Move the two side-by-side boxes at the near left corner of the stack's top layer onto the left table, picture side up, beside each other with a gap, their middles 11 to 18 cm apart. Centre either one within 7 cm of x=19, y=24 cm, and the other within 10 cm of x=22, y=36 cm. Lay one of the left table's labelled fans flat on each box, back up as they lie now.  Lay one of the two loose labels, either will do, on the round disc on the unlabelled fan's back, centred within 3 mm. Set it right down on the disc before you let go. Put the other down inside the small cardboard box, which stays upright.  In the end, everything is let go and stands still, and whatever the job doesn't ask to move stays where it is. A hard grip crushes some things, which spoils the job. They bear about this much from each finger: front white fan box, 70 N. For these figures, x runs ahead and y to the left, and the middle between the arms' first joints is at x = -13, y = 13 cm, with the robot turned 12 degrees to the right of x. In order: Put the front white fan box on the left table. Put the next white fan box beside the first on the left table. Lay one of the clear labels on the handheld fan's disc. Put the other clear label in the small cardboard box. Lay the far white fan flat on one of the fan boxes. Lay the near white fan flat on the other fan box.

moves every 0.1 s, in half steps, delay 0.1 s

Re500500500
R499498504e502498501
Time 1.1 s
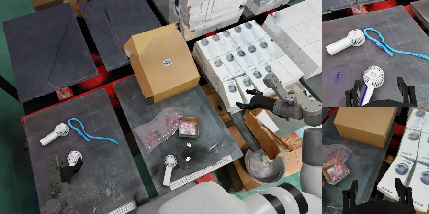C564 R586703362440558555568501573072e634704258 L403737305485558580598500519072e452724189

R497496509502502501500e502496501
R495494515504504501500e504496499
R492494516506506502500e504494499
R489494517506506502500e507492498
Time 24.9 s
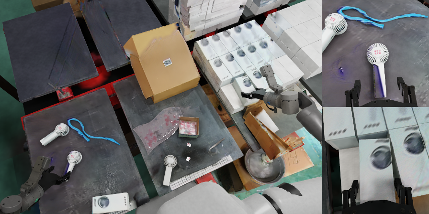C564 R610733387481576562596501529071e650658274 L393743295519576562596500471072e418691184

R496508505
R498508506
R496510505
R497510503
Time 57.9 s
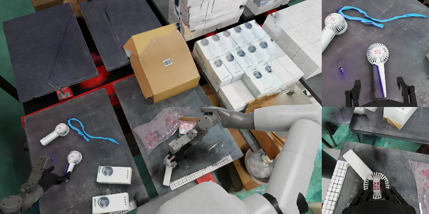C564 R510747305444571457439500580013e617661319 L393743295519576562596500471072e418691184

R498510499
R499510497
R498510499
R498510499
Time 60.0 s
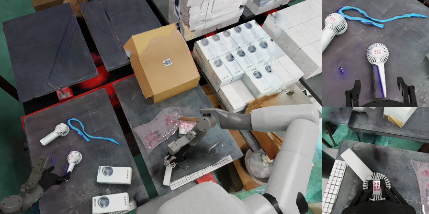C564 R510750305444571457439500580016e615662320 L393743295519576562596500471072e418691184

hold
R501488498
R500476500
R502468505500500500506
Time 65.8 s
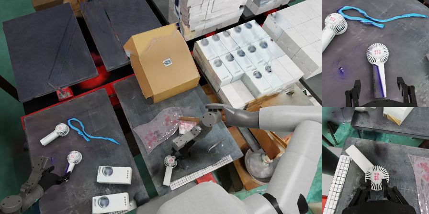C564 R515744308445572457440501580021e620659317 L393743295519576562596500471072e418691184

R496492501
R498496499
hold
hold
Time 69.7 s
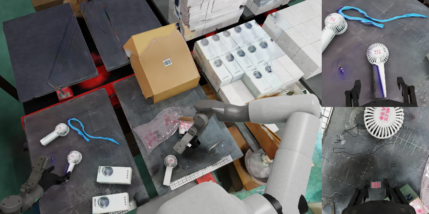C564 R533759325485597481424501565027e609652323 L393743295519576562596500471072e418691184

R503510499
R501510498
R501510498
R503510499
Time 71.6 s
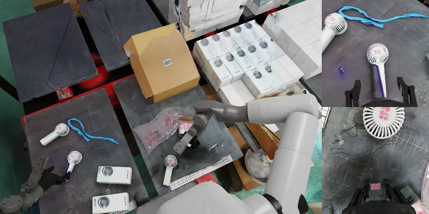C564 R533760325484597481424501565025e609652323 L393743295519576562596500471072e418691184

R505506498500500500495
R505504498
R505504498
R504504499
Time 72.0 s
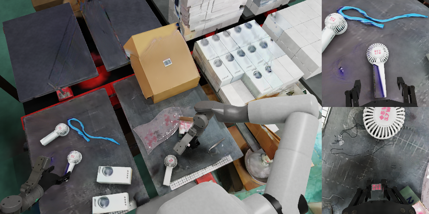C564 R533760325484597481424500565020e609652323 L393743295519576562596500471072e418691184

R504492499
R504480499
R500474500
R497472501
R498470499
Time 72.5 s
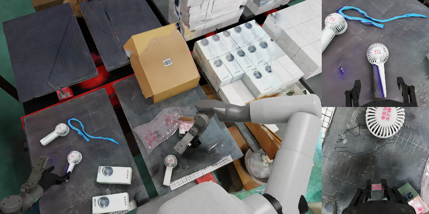C564 R534757325485597481424501565020e611651322 L393743295519576562596500471072e418691184

R497468501
R496468501
R496466501
R497476501
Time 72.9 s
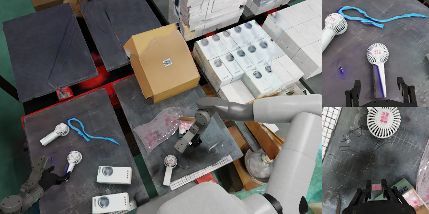C564 R534751325485597481424501565020e612649321 L393743295519576562596500471072e418691184

R497476501
R498472499
R497468501
R497478501
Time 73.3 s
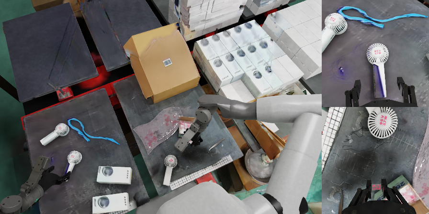C564 R534746325485597481424501565020e614647320 L393743295519576562596500471072e418691184

R497488501
R498496499
hold
hold
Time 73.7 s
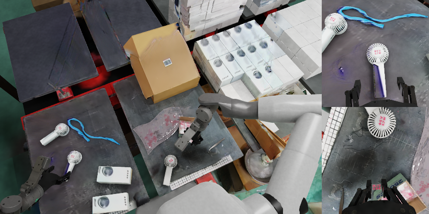C564 R534744325485597481424501565020e613646320 L393743295519576562596500471072e418691184

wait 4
R501504528504504495500e487496508
R503510586516510485500e456488520
R506508632526514475500e435482527
R502502613524512481500e441484521
R499500555512506491500e471492511
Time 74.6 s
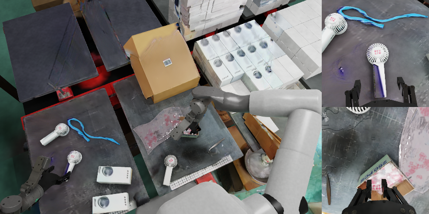C564 R534745342494600493429501570020e607644323 L393743295519576562596500471072e418691184

R502502513
hold
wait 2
R502512501
R500522500
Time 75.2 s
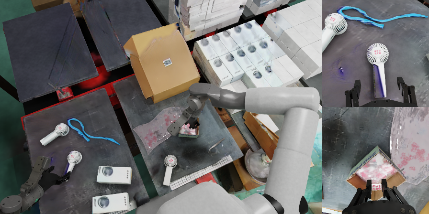C564 R534746347496600496430500571020e603644324 L393743295519576562596500471072e418691184

R501528498
R501528498
R501528498
R498528499
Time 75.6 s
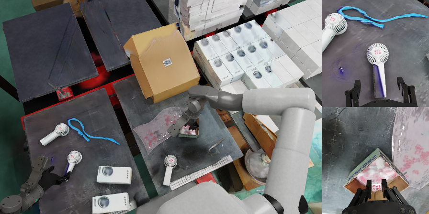C564 R534751347496600496430500572020e602646325 L393743295519576562596500471072e418691184

R498526499
R500526500
R501522498
R501518498
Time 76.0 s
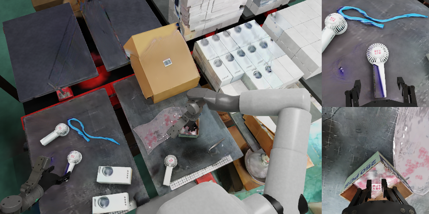C564 R534756347496600496430500572020e601648326 L393743295519576562596500471072e418691184

R500510500
hold
R500500500500500500506
R500500500500500500506
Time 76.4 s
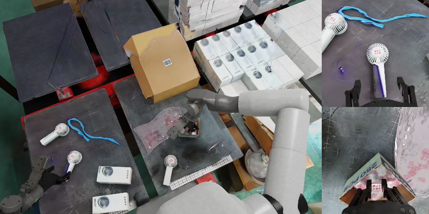C564 R534757347497600496430500572020e600649326 L393743295519576562596500471072e418691184

hold
hold
hold
hold
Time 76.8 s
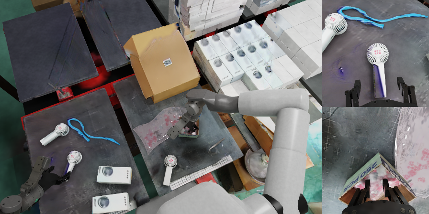C564 R534757347497600496430500572025e600648326 L393743295519576562596500471072e418691184

R500488500
R500476500
R500468500
R497468501
R497468501
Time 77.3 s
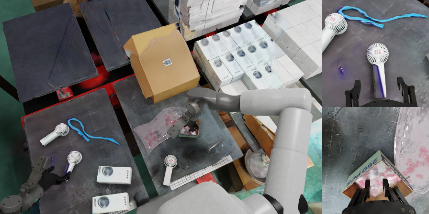C564 R534753346497600496430501571025e601647325 L393743295519576562596500471072e418691184

R497468501
R497468501
R497466501
R498466499
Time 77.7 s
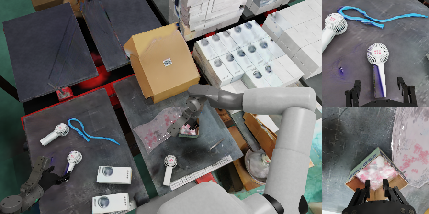C564 R534748346497600496430501571025e602644324 L393743295519576562596500471072e418691184

R498474499
R497474501500500500540
R500470500500500500540
R497472501501500503535
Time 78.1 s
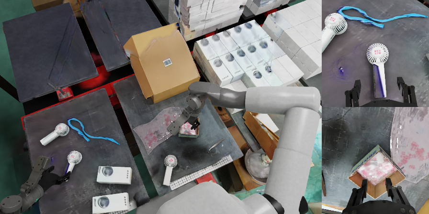C564 R534742346497600496430501571046e604642324 L393743295519576562596500471072e418691184

R497472501501500503516
R500470500500500500506e500476494
R498472499e498474495
R499484502
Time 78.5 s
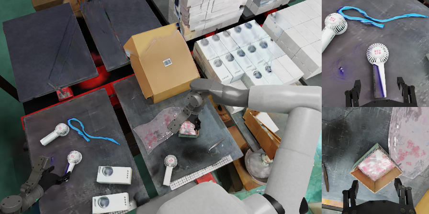C564 R534737346497600496430501572071e604639323 L393743295519576562596500471072e418691184

R500496500
hold
hold
hold
L504514508500500500473
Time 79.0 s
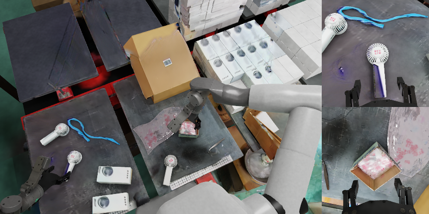C564 R534736347497600497430500571071e604638322 L393743295519576562596500471072e418692184

L507526517500502500473
L510536525501502498483
L510536525
L508530520
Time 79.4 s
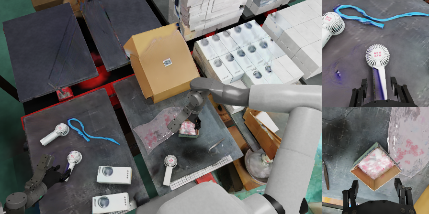C564 R534736347497600496430500571071e604638322 L394748298519576562596500471047e418694187

L506524513
L503520510
L504520508
L502516507
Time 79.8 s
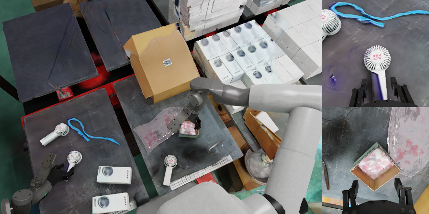C564 R534736347497600496430500571071e604638322 L395753300519576562596500470047e419697189

L502514507
L500512506
L501514504
L501514504
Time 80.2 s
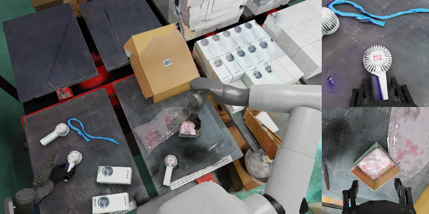C564 R534736347497600496430500571071e604638322 L395756301519576562596500470047e420698191

L501510504
L501502503
hold
hold
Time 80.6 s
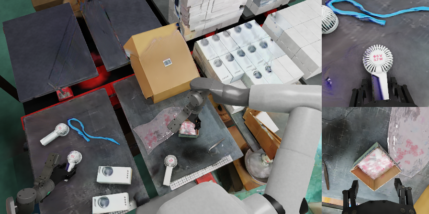C564 R534736346497600496430500571071e604638322 L396758302519576562596500470047e420699191

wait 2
L500500500500502500468
L500500500500502500468
L499500502499500502479
L499500502499500502488
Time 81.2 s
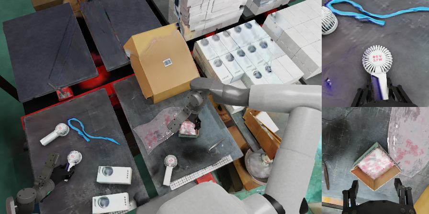C564 R534736346497600496430500571071e604638322 L396758302520576562595500470028e420699191

L500500500500500500488
L500500500500500500488
L500484500
L500468500
L499438502
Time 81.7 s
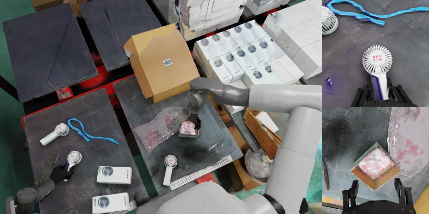C564 R534736346497600496430500571071e604638322 L396756302519576562595500470028e420698191

L499420502
L497416503
L497422503
L499454504
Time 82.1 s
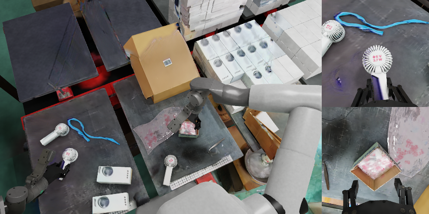C564 R534736346497600496430500571071e604638322 L396742302520577561595499470028e417694190

L499482504
hold
hold
L501498496e499496497
L500500483499506502490e497486484
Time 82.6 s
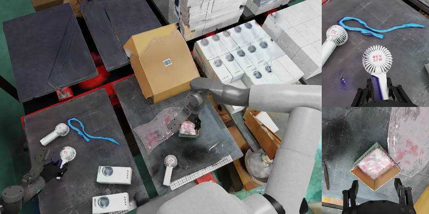C564 R534736346497600496430500571071e604638322 L396738302519576562595500470028e416691189

L496500463500514506490e496470471
L500500447499522508490e494456457
L509500435498530510490e493440455
L520498433496538511490e490426458
